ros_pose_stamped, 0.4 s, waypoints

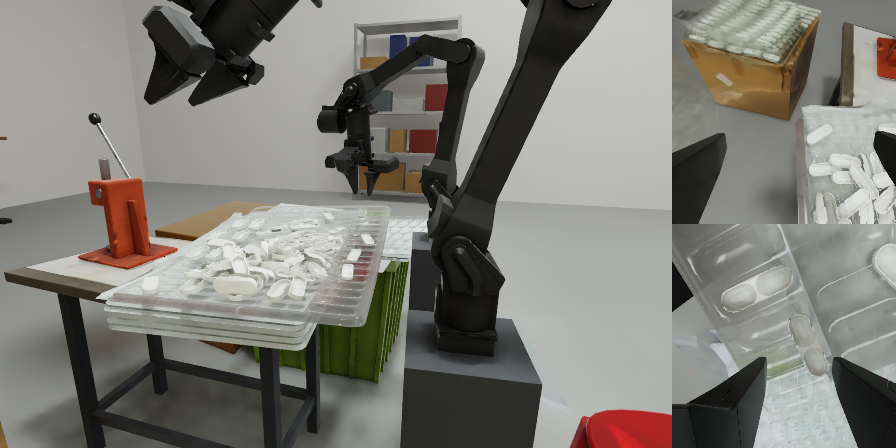R 202 -320 168, -6 -14 -99, 91 -41 1, 37. L 356 214 368, 75 1 -66, 3 -100 2, 86. Camera 67 661 339, 20 -95 -25, -98 -20 0
right_pose: {position: {x: 0.2018, y: -0.3201, z: 0.1681}, orientation: {x: 0.838, y: 0.540, z: -0.062, w: 0.045}}
right_gripper: {position: 0.0375}
left_pose: {position: {x: 0.3561, y: 0.2140, z: 0.3682}, orientation: {x: 0.910, y: 0.015, z: 0.414, w: 0.002}}
left_gripper: {position: 0.0860}

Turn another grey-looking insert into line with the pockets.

right_pose: {position: {x: 0.2080, y: -0.3351, z: 0.1703}, orientation: {x: 0.708, y: 0.701, z: -0.075, w: 0.037}}
right_gripper: {position: 0.0374}
left_pose: {position: {x: 0.3559, y: 0.2139, z: 0.3682}, orientation: {x: 0.910, y: 0.015, z: 0.414, w: 0.002}}
